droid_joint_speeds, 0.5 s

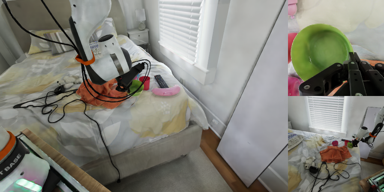R joints -15 38 10 -126 -62 179 -29, 571 50 77, 29 5 -96, -95 14 -27, 3. Camera 44 -428 535, 67 47 -58, 52 -85 -9

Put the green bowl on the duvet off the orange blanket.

[-0.05, 0.20, -0.10, 0.16, -0.03, 0.05, -0.07, 1.00]
